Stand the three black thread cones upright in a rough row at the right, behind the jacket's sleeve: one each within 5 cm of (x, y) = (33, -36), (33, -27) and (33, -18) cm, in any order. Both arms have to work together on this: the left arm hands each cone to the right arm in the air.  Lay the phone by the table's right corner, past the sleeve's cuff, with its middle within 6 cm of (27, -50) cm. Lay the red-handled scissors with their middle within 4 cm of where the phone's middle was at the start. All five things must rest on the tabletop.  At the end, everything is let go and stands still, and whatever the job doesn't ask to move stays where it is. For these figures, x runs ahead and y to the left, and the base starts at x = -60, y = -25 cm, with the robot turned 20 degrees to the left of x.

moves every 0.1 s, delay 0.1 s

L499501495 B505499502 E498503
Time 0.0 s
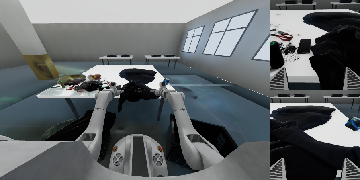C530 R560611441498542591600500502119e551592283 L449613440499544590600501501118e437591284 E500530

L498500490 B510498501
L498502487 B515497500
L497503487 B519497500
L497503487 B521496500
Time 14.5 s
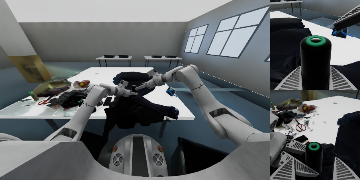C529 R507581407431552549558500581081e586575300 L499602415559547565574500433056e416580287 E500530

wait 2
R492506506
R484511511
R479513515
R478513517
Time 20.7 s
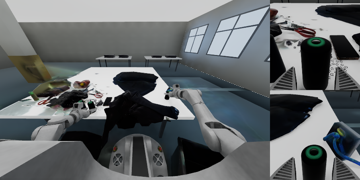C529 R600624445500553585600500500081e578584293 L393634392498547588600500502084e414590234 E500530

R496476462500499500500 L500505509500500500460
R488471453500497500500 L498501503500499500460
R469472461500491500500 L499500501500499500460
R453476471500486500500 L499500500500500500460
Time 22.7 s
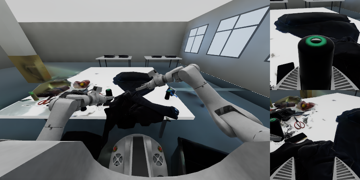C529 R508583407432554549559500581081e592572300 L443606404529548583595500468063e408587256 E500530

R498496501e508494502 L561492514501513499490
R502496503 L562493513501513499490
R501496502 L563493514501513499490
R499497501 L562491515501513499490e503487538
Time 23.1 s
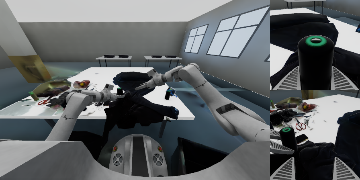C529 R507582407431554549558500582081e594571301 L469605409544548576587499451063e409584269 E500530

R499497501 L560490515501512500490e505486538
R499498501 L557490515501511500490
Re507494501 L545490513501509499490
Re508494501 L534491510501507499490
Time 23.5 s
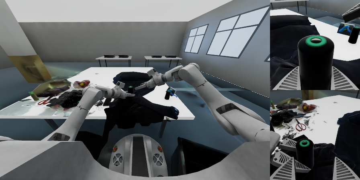C529 R506581407431553549557500582081e594570301 L493604413556548568577499437063e412580282 E500530

R504499502 L517494506501504500490
L505496503
L500499502
hold
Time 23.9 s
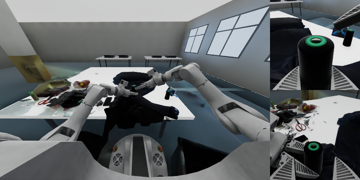C529 R507581407431553549558499582081e595569301 L499602415559547565574499433063e414578288 E500530

hold
hold
hold
hold
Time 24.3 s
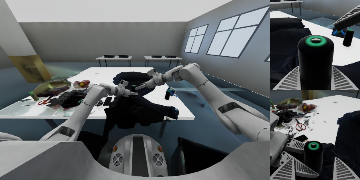C529 R507581407431553549558500582081e595569301 L499602416559547565574500433063e414578288 E500530

hold
R491506505
R483512511
R480514516
R478514518
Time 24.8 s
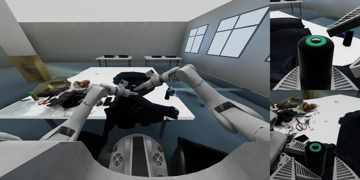C529 R502584409431553549557500582081e593570302 L499602416559547565574500433063e414578288 E500530

R479513516499501501500
R481511515
R490506510500500500460
R497501504501500500460
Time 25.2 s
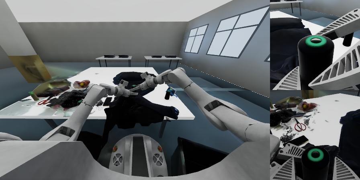C529 R495590414431553549558501582072e586571305 L499602416559547565574500433063e414578288 E500530

R500500501500500500460
R499500500500500500460
R500500500500500500460
R500500500500500500460
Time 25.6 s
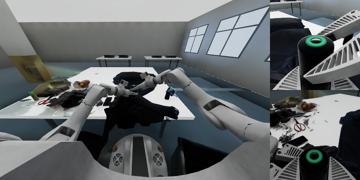C529 R495590415431553549558500582060e586570305 L499602416560547565574500433063e414578288 E500530

L500500500500500500524
L500500500500500500524
L500500499500500500522
L500500500500500500505
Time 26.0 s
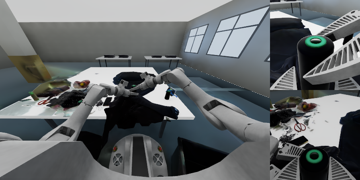C529 R494590415431553549558500582060e586570305 L499602416560547565574500433082e413578288 E500530

hold
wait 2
R514503507500505500490 L490501489
R528506513500509500490 L481501479
R545511519499515500490 L466504470499497500500
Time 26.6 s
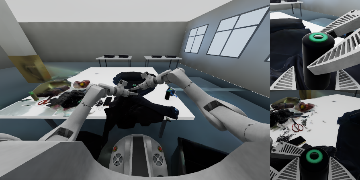C529 R498589417433553552561500579060e586571304 L497601414559546566574500433084e412578284 E500530

R556514523499518500490 L454507467498495500500
R558517524499519500490e506511486 L445512472498491500500
R557518523499519500490 L442514479499488500500
R561516525499520500490 L442515483499487500500
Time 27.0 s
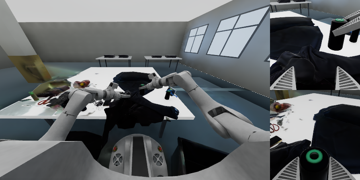C529 R517593426446553566577500564060e587575300 L479601405554546571580500440084e405581271 E500530

R559517524499520501490 L443515485498487499500
R558518524499520501490 L442513486498486499500
R559518525499520500490 L442513486499486499500
R559516526499520500490 L442512487499486499500
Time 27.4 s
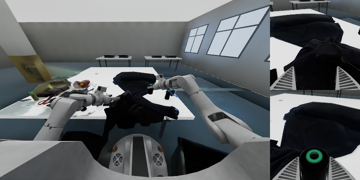C529 R542597437467552579592500539060e585579297 L453605401538547580590500457084e404584255 E500530

R559514527499520501490 L440512488499486500500
R556517526500519501490 L440511489499486500500e502501474
R554520527501519501490 L439511489500486500500
R535534518500512501490 L440509489500486500500
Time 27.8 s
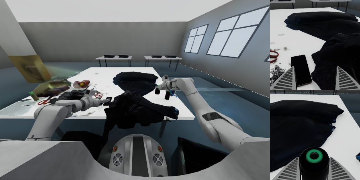C529 R570606449493553584600500508060e579579299 L425609396519547586598500479084e406586243 E500530

R517545510500506501490e495505496 L439510488499486499500
R505541504 L438510489500485499500
R502533500 L438511489500485500500
R500518500 L438514491500486500500
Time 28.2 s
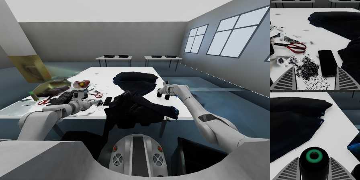C529 R577620453500553585600501500060e576580298 L399612392501547588600500499084e408587237 E500530

R499512499 L438516493500487500500
R498507500 L442524497500490500500
R498507500 L447529501500493500500
R498505500 L461527503500496500500
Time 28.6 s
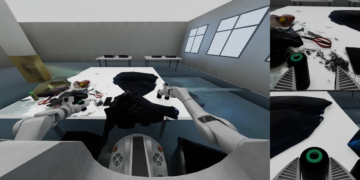C529 R578624453500553585600501499059e576581298 L378618389488547588599500514084e409588235 E500530

R498505499 L473522504
R498505498 L487511503
R498505498 L496503502
R498505499 L500499502
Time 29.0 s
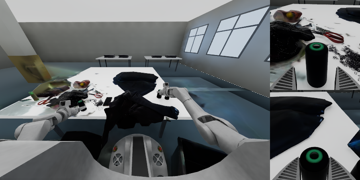C529 R578624453500552585600501499059e575581298 L366627390485547587598500518084e408587237 E500530

R499505499
R499505498
R499505498
R499505498
R499505498
R499505498499500499524 L499508509
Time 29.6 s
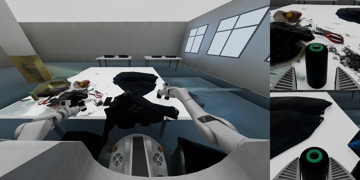C529 R577624453500552585600501499059e575581298 L366627390485547587598500517084e408587237 E500530

R499505498499500499524 L498515517
R499505498499500500521 L496516520
R501501500500500500505 L496515521
R501493488 L497508513500500500460
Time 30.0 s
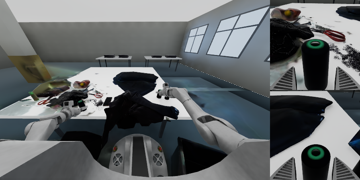C529 R577625453500553585600500500081e576582297 L366634397485547587599500517084e407587242 E500530

R500485477 L498501505500500500460
R497476463500499500500 L499499500500500500460
R491471454500496500500 L500500500500500500460
R475471457500490500500 L500500500500500500460
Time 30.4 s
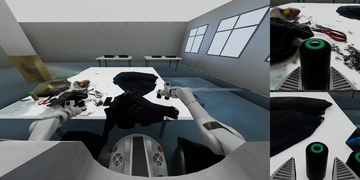C530 R576619445500553585600500500082e578585292 L365635399485547587599500517057e407587245 E500530

R462473464500485500500 L500500500500500500460
R453472471500481500500 L500486500
R452472475500480499500 L500471500
R450473477501480499500 L502452501
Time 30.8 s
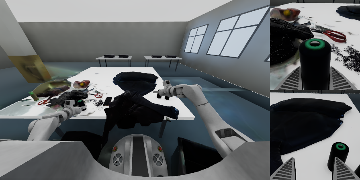C530 R559607428480553582597501523082e586587285 L365632399485547587599500517057e406586245 E500530

R448470479501479499500 L505441501500501500490
R449470479501479499500e525480512 L523444504500505500490
R450468480501480499500 L539451506500508500490
R451466481502480500500 L554470507501511499490
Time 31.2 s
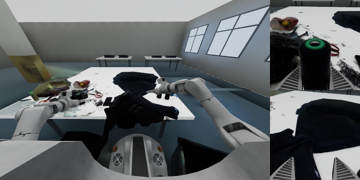C529 R539600419459554574588501548082e594582287 L369613399487548587599500515057e403584246 E500530

R450466480502480500500 L562485508501512500490
R450466481502480500500 L566495507500512500490
R450465481502480500500e510471524 L566497507500513499490
R463470488502485500500e508474520 L566497507500513499490
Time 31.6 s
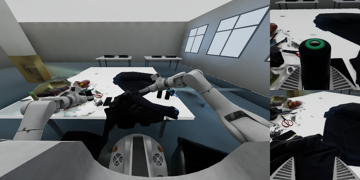C529 R515589408438554556568501574082e599573294 L395605402503547588600501497056e403583249 E500530

R475473494502490500500 L564496507500512500490
R487483498502495501500 L565495507500513499490
R495490501 L564494508500513499490
R499496501 L564494508500512500490
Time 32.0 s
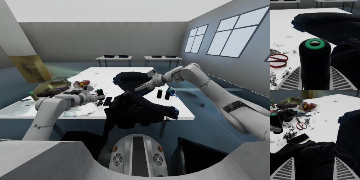C529 R506582404431554549558500581082e600567300 L418605405517548586598500481056e403583252 E500530

R499497501 L564493508501512500490
R499498501e506494501 L564493508501513499490
R499498500e506493501 L564493508501513499490
R502496503 L563493509501512500490
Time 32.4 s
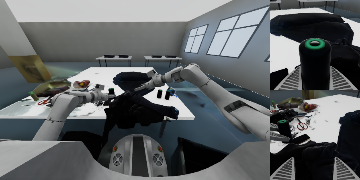C529 R506582404431553549558500582082e601566300 L448604408534548581592500462056e404582262 E500530

R500497501 L563492509501512500490
R499498500 L561491510501512499490e503490532
L560491511501512499490e504489534
L558491511501511500490
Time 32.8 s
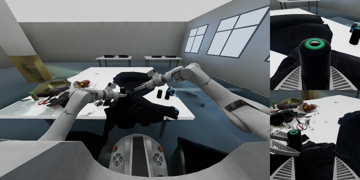C529 R506582405431553549558499582082e602566300 L472604410546548575585500447056e405580272 E500530

L559490510501511500490
Re505495501 L547490509501509499490
Re505494501 L534491509501507499490
R502499502 L517494506501503500490
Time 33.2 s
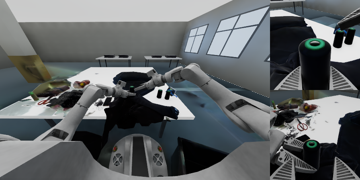C529 R506581404431553549558500582082e602565300 L496602413558548566575499434056e409577285 E500530

L505495503
L500498501
hold
hold
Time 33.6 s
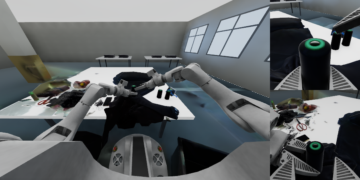C529 R506581405431553549558499582082e603564300 L499601414560547565574500433056e410576287 E500530

hold
hold
R492505506
R485511512
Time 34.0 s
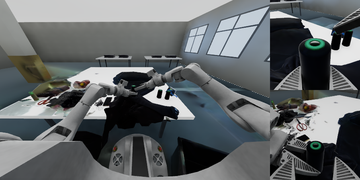C529 R506582405431553549558500582082e602564300 L499601414559547565574500433056e411576287 E500530

R479513517
R477512518
R478511517
R480509516
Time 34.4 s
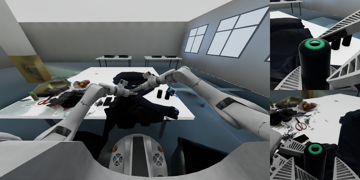C529 R498588411431553549558500582082e596566304 L498601414559547565574500433056e411576287 E500530

R487506508499500500460 L502499499
R495500502499500501460 L503498500
R500500501500500500460 L502499500
R500501500500500500460 L502499499
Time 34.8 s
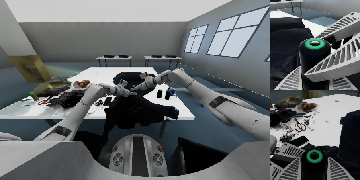C529 R494590414431553549558500582054e592566306 L498601414559548566574500433056e411576287 E500530

R500500500500500500460 L502499499
R500500500500500500460 L502499500
L502499500500501500530
L502499499500501500530
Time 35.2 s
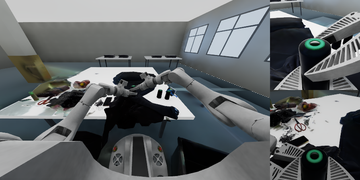C529 R494590414431553549558500582054e592566306 L498601414559547566574500433056e411576287 E500530

L501499499500500500528
L498503500500499500507
L498504500
L498502501
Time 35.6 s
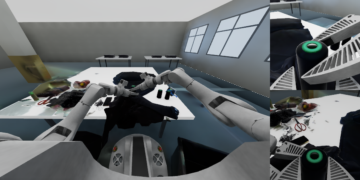C530 R494590414431553549558500582054e592566306 L499600414560547565574500432084e411576287 E500530

L498501501
L498500501
R512503509500505500490 L488501490
R524506517500511500490 L478501479
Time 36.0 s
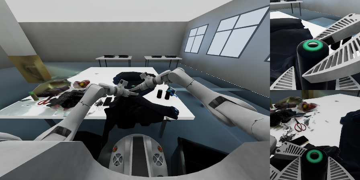C530 R494590414431553549558500582054e592566306 L499601414559547565574500433085e411576287 E500530

R536511525500517500490 L461508475497496501500
R543515529499521500490 L446514477496491502500
R547518530498522500490 L440520492494486502500
R546518530499522501490 L440524503493483502500
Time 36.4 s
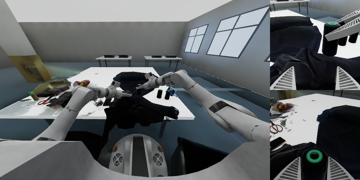C530 R512592427447553567578499562054e590571303 L479601408552549570581500441085e405578275 E500530

R548518532499523501490 L440521511493481502500
R547518532499523501490 L440519512494481502500
R546517533499523501490 L438518514494481502500e505503504
R547516535499524501490 L437518515494481502500e505501508
